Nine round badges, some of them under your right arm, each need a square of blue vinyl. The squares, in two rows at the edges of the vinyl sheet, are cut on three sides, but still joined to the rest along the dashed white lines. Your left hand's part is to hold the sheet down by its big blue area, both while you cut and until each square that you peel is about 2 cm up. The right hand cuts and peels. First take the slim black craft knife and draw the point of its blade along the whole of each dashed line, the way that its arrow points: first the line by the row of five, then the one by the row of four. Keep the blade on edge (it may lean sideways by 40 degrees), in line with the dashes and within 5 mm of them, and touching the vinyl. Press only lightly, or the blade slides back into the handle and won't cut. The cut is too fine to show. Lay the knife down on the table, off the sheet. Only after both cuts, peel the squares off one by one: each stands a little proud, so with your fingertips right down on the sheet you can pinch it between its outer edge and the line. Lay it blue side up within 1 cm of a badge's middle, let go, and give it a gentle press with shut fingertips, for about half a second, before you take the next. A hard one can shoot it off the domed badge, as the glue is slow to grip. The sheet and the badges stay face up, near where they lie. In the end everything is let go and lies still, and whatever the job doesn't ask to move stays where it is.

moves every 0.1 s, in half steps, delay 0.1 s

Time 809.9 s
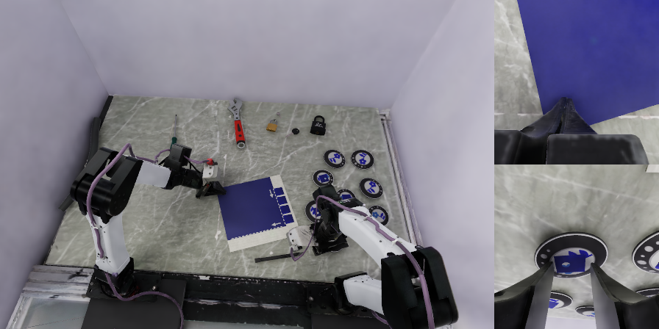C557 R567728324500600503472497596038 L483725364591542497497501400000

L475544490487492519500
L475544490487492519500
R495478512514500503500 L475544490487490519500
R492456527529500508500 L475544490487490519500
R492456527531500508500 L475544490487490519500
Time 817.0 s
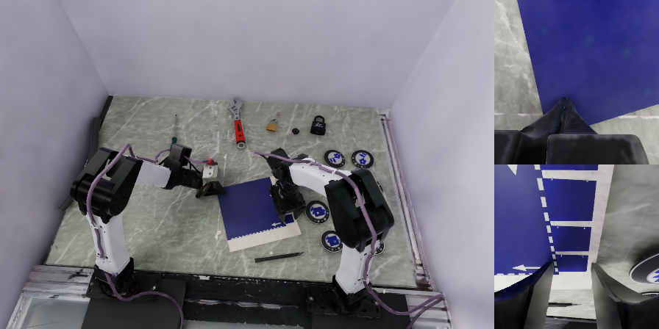C557 R535731343503600500596497527039 L483725364591542497497500400000

R509532481488500495500 L475544490487492519500
R509532481490500497460 L475544490487492519500
R509532481490500497460 L475544490487490519500
R511532481492500495473 L475544490487490519500
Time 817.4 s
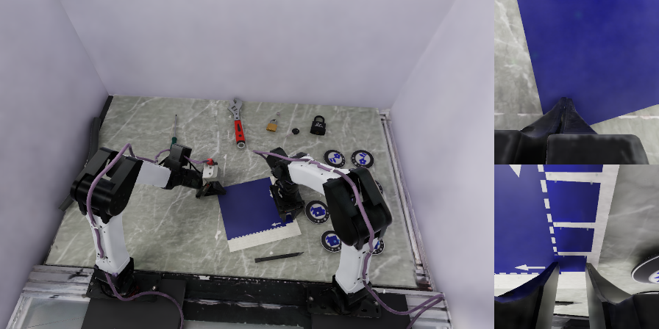C557 R535731343502600498596498527028 L483725364591542497497500400000

R513532481492500495473 L475544490487490519500
R513532481492500495473 L473544490487490519500
R508506493502500500490 L473544490485490519500
R502482504512500503490 L473544490485490519500
R499464510518500507490 L473544490487490519500
R495446516525500510490 L475544490487492519500
R520428533531500512490 L475544490487492519500
R551420545531500510490 L475544490487492519500
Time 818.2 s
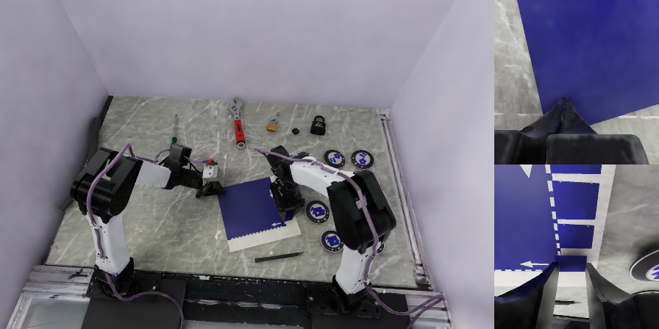C557 R533727346499600505596500527028 L483725364591542497497500400000

R597434548526498502490 L475542490487490519500
R636450551520498497490 L475544490487490519500
R653466542513494491490 L475544490487490519500
R656474530509490487490 L473544490487490519500
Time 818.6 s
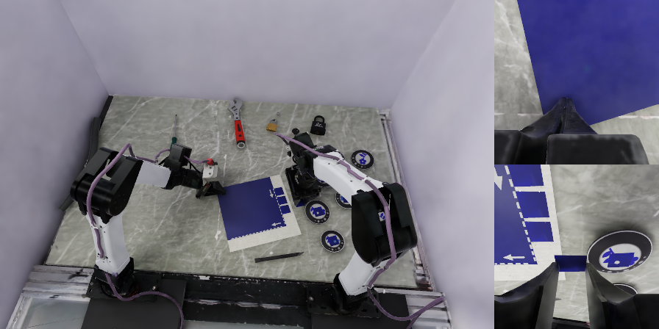C557 R549718355497598518598499521028 L483725364591542497497500400000

R656478518505486486490 L473544490487490519500
R657478507505484486490 L473544490485490519500
R658480497501484484490 L473544490485490519500
R660482487499486484490 L473544490487490519500
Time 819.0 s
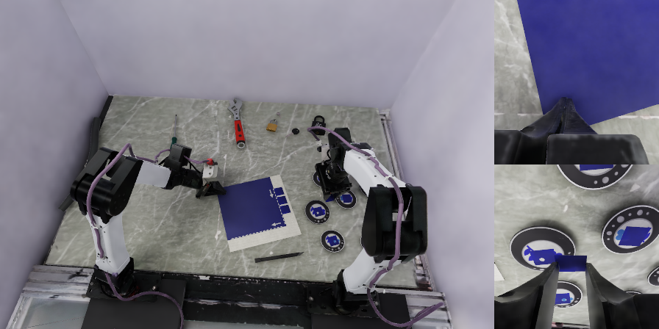C557 R573718358502598518598495520028 L483725364591542497497500400000

R657488475495484486490 L475544490487490519500
R656496463491484487490 L475544490487492519500
R637508453487484491490 L475544490487490519500
R617518448483484493490 L473544490487490519500
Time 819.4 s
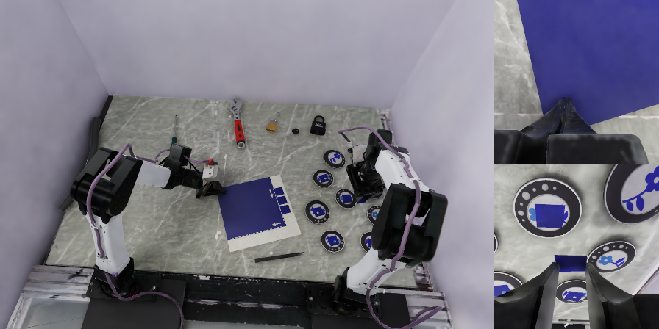C557 R597717355507598517598490519028 L483725364591542497497500400000

R583522452482484497490 L475544490487490519500
R559522460484484499490 L473544490487490519500
R536518470486486501490 L473544490485490519500
R522514476488488501490 L473544490485490519500
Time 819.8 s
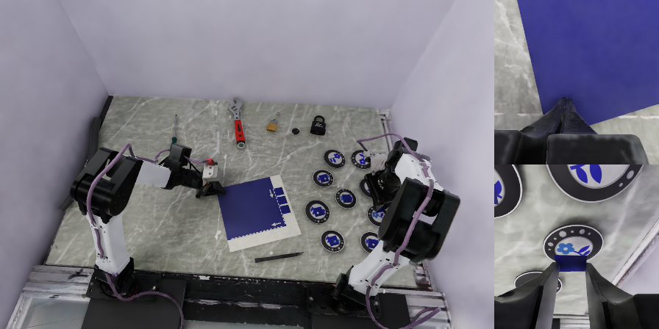C557 R607721350506599512597491522028 L483725364591542497497500400000

R513508483490490501490 L473544490485490519500
R509502485494492500490 L475542490487492519500
R507498485494494498490 L475544490487492519500
R507496485496496498490 L475544490487492519500
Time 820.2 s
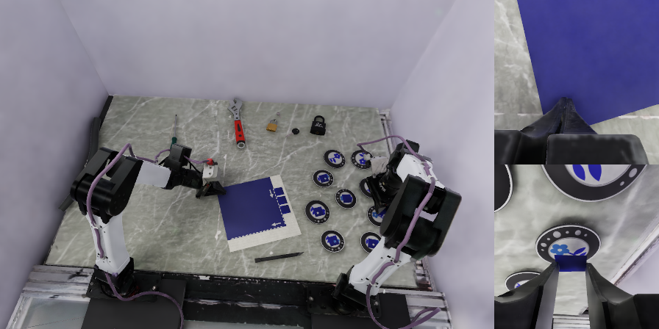C557 R609723349505599509596493525028 L483725364591542497497500400000

R507496485 L475544490487490519500
R507496485 L475544490487490519500
R505496486 L475542490487492519500
R503496490 L473544490487490519500
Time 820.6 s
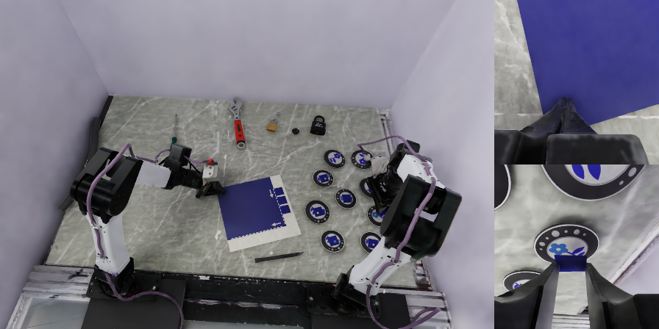C557 R609723348505599509596493526028 L483725364591542497497500400000

R501496492 L473544490487490519500
R500496496 L475544490487490519500
R500496498 L475544490487490519500
L473544490487490519500
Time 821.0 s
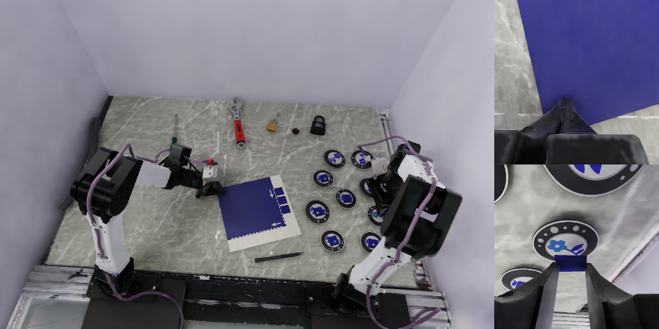C557 R610722347505600508596493527028 L483725364591542497497500400000

L473544490485490519500
L473544490485490519500
L475544488485490519500
L475544490487492519500
R496508500498500502490 L475542490487490519500
R492518501494498502490 L473544490487490519500
R492526497492498505490 L473544490487490519500
R492534495488498507490 L473544490487490519500
R489538493488500507490 L475544490487490519500
R489540491486498507490 L475544490487490519500
R492532495488498505490 L473544490487490519500
R492526495490498505490 L473544490485490519500
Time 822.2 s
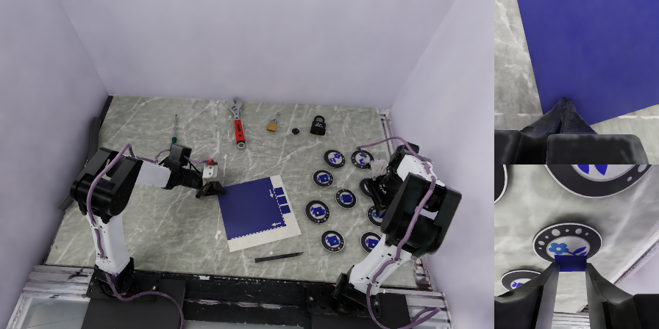C557 R609724347504600505596494527028 L483725364591542497497500400000

R492524497492498505490 L473544490485490519500
R494522498494498504490 L475544488485490519500
R492522499494498504490 L475544490487490519500
R494522498494498504490 L475544490487492519500
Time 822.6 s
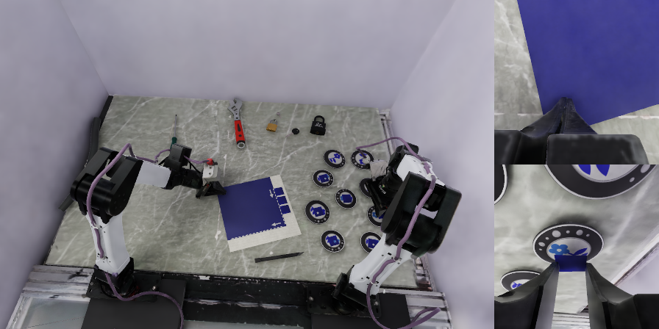C557 R609725347504600505596495528028 L483725364591542497497500400000

R494518496494498502490 L473544490487490519500
R496512498 L473544490487490519500
R498504500498500500514 L475544490487490519500
R500500500500500500510 L475544490487490519500
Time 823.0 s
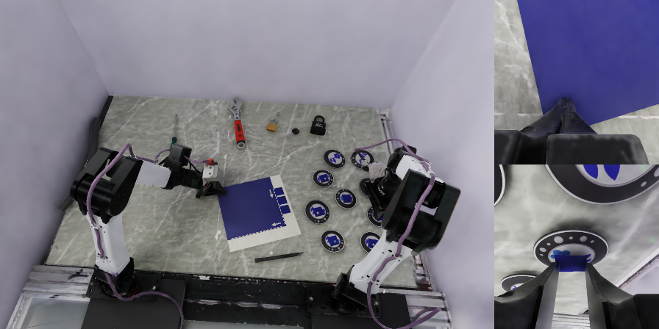C557 R609727346502600502596497528028 L483725364591542497497500400000

R500500500500500500509 L473544490487490519500
L473544490485490519500
L473544490485490519500
L473544488485490519500
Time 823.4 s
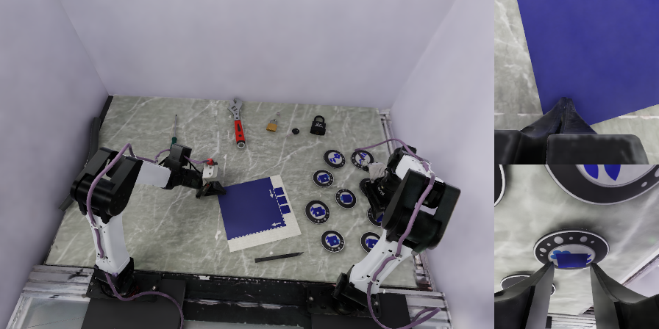C557 R609727346502600502596497528037 L483725364591542497497500400000

R505472510510500495500 L475544490487490519500
R507442518519500491500 L475544490487492519500
R507440520521500491500 L475544490487492519500
R507442518521500489500 L473544490487490519500
R507458514516500493500 L475544490487490519500
R502474506508500495500 L475542490487490519500
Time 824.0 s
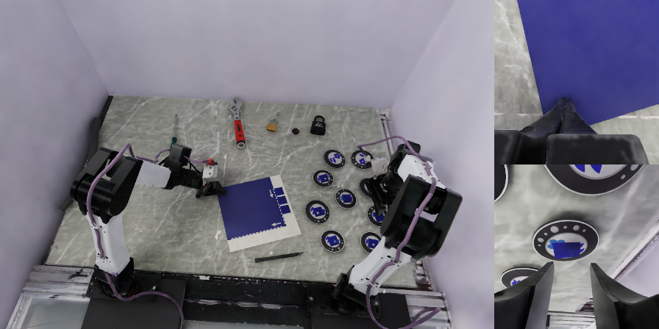C557 R610721348506599509596492527037 L483725364591542497497500400000

R498504498498500500462 L473544490487490519500
R495524492490500505462 L473544490487490519500
R495530490488500505477 L473544490487490519500
R493532490488500507500 L475544488487492519500
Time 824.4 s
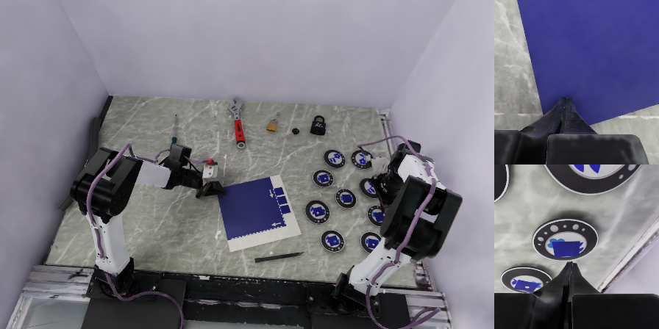C557 R609724347505600506596494528000 L483725364591542497497500400000

R495520492492500505500 L473544490485490519500
R498510496 L473544490487490519500
R498508498496500502500 L475544490487490519500
R498510496 L475544490487492519500
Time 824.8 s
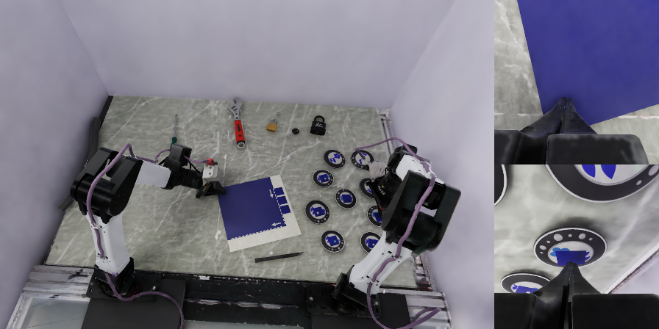C557 R609726346503600503596496528000 L483725364591542497497500400000

R498512496 L475544490487492519500
R498508498498500502500 L473544490487490519500
R500504498 L475544490487490519500
R500504498 L475544490487490519500
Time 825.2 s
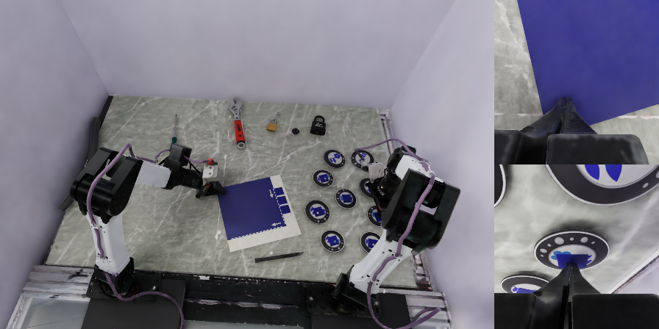C557 R608728346502600501596498528000 L483725364591542497497500400000

R500504498 L473544490487490519500
L473544490485490519500
L473544490485490519500
L475544490487490519500
L475544490487492519500
L475544490487490519500
R498504498498500500500 L473544490487490519500
R498506498 L473544490487490519500
R498506498 L473544490487490519500
R498506496 L473544490487490519500
R498506496 L475544490487492519500
R498506496 L475544490487490519500
R498506496 L475544490487492519500
R498506496 L475544490487490519500
R498506496 L473544490487490519500
R498506496 L473544490487490519500
R498506496 L473544490487490519500
R498506498 L473544490487490519500
R502482504506502498500 L475544490487490519500
R507456514516502493500 L473544490487490519500
R509444515519502491500 L475544488485490519500
R509434519523502490500 L473544490485490519500
R479422542527502490500 L473544488485490519500
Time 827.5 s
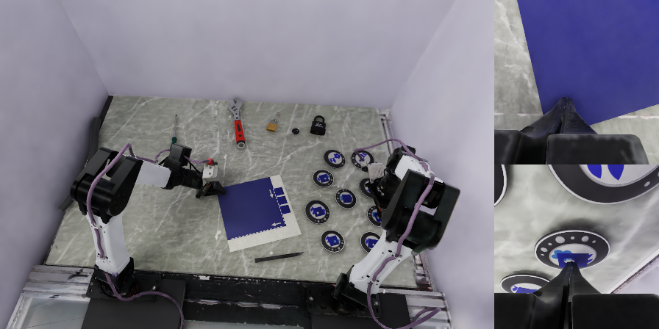C557 R609727346503600502596496528000 L483725364591542497497500400000

R448420558530502492500 L473544490487490519500
R403430571528502496500 L475544490487492519500
R377438574526504500500 L475544490487492519500
R364448567522508505540 L475544490487490519500
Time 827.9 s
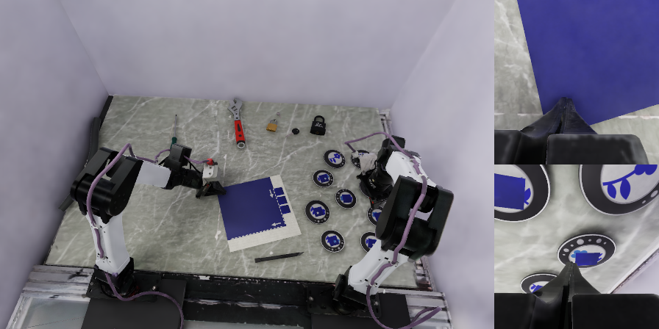C557 R596720353506599511594491533000 L483725364591542497497500400000

R360454562520514507540 L475544490487490519500
R357456554519516509533 L475544490487490519500
R355458548519518511500 L473544490487490519500
R354466534515518511500 L473544490485490519500
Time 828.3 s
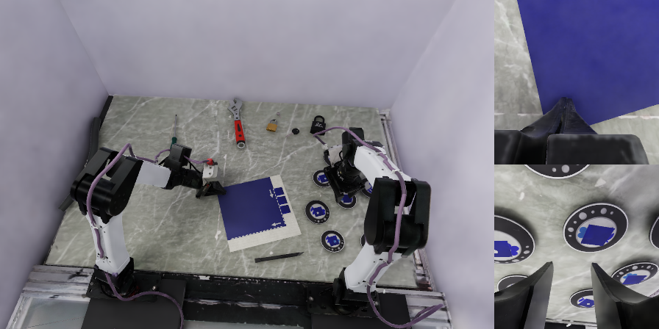C557 R573719359503599514594493534039 L483725364591542497497500400000

R351476522509518513500 L473544490485490519500
R350486510505518512500 L473544490487490519500
R350494500501518512500 L475544490487490519500
R367502491499516510500 L475544490487490519500
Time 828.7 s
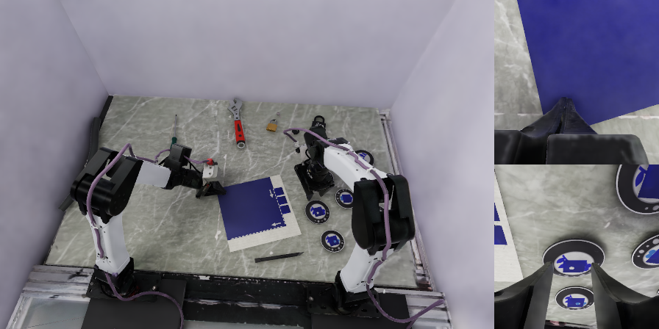C557 R549721358499599513594496534039 L483725364591542497497500400000

R383504488497516508500 L475544490487490519500
R415504492498516506500 L473544490485490519500
R438506498498516504500 L473544490485490519500
R462500507500516504500 L473544490485490519500
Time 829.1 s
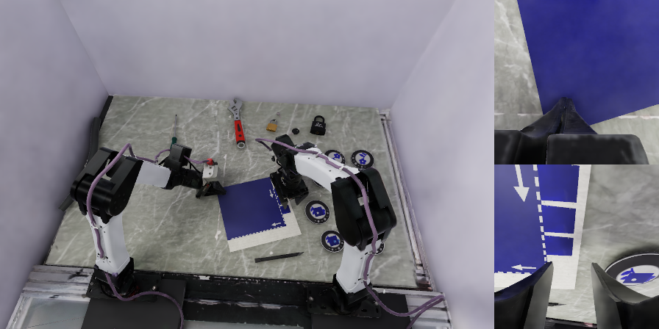C557 R535725353500600507594498533039 L483725364591542497497500400000

R475496514500512504500 L475544490487490519500
R481486519504510506500 L475544490487492519500
R484480523508508505500 L475544490487490519500
R486474523508506505500 L473544490487490519500
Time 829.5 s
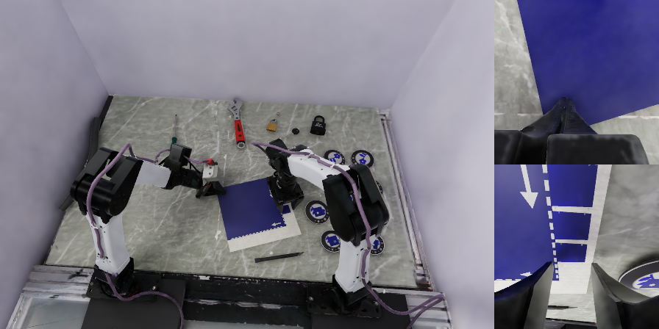C557 R533728351501600503595498530039 L483725364591542497497500400000

R486474523508506505500 L473542490487490519500
R488474523508506505500 L473544490487490519500
R488474523508506505500 L473544490487490519500
R489478519508504505500 L475544490487490519500
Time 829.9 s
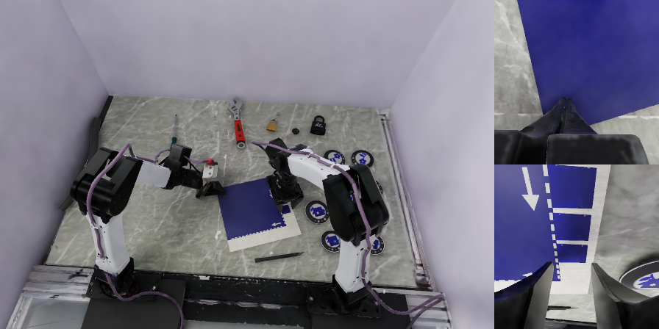C557 R532727352501600505596498528039 L483725364591542497497500400000

R493484511504502504500 L475544490487490519500
R496488502 L473544490487490519500
R498488502 L473544490485490519500
R498490500 L473544490485490519500
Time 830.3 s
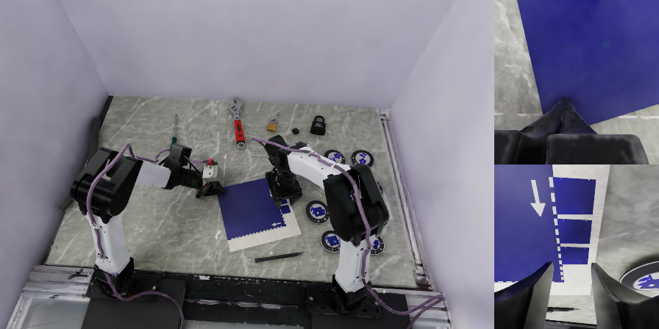C557 R532726354500600507596498527039 L483725364591542497497500400000

R498492500 L475544488485492519500
R498492500 L475544490487492519500
R498492502 L475544490487490519500
R500494502 L475544490487490519500
R500496502 L475544490487490519500
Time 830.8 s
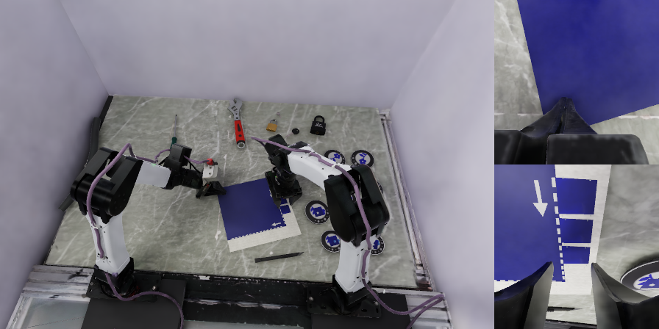C557 R531725354499600507596499527039 L483725364591542497497500400000

L473544490487490519500
L473544490487490519500
L473544490485490519500
R502516496496500498500 L473544488485490519500
R505530492492500495500 L473544490485490519500
R507542485485500493500 L475544490487492519500
R511556479481500491500 L475544490487492519500
R514568475477500490500 L475544490487492519500
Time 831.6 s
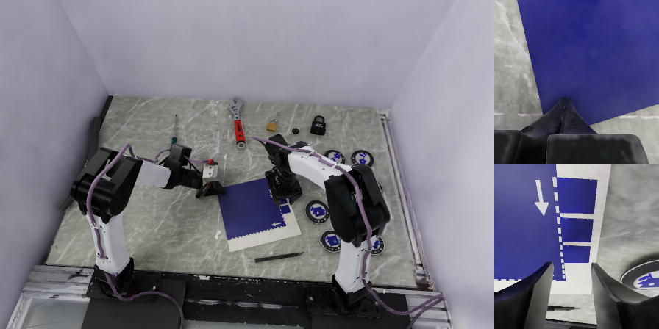C557 R531726354499600507596499527039 L483725364591542497497500400000

R516572473475500488500 L475544490487490519500
R512556477481500491500 L475544490487490519500
R511542483485500493500 L475542490487490519500
R511538481487500493460 L473544490487490519500
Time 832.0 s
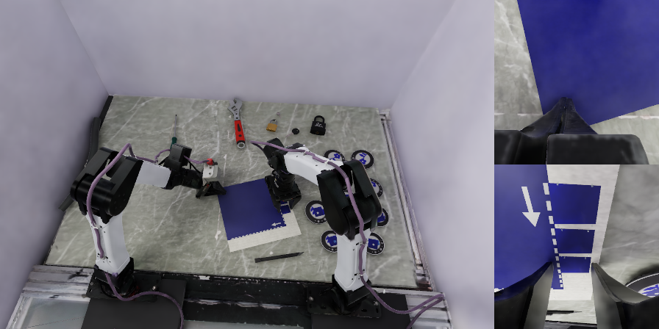C557 R532731352502600500596498527039 L483725364591542497497500400000

R511538481487500493460 L473544490487490519500
R511540481487500493473 L473544490485490519500
R511540483488500495473 L473544490485490519500
R511538483490500495473 L473544490487490519500
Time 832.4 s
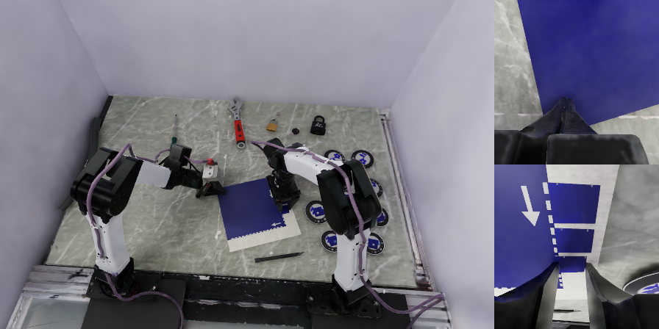C557 R532730352502600500596498527028 L483725364591542497497500400000

R506510494500500500490 L477542488487492517500
R500480506510500503490 L477542488487492517500
R497462510515500507490 L477542488487492517500
R495446516521500511490 L477542488487492517500
R519428537525500510490 L477542488487492517500
R546426555527500508490 L477542488487492517500
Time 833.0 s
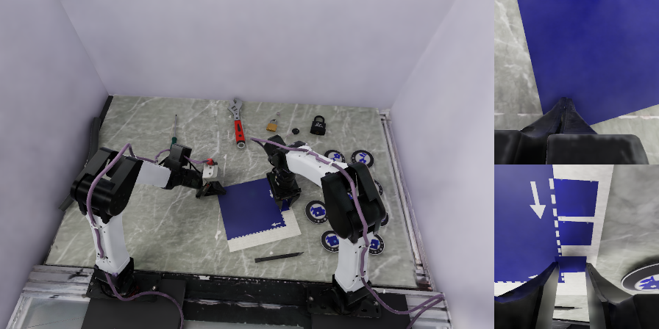C557 R531724354499600507596499527028 L483725364591542497497500400000

R589442572520500503490 L477542488487492517500
R620452584516500497490 L477542488487492517500
R638464581510496493490 L477542488487492517500
R645476568505492490490 L477542488487492517500
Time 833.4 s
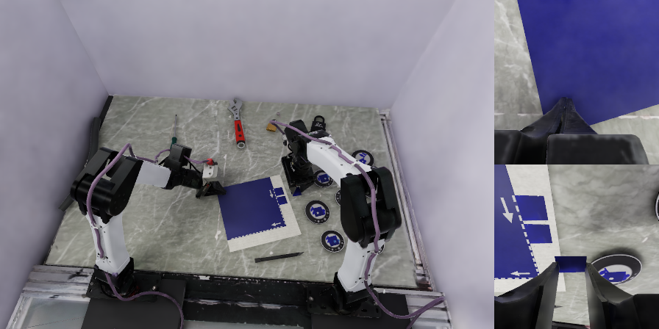C557 R544717365497599516598499522028 L483725364591542497497500400000

R650492550499488488490 L477542488487492517500
R653508538493488486490 L477542488487492517500
R656518524489488489490 L477542488487492517500
R658520517487488489490 L477542488487492517500
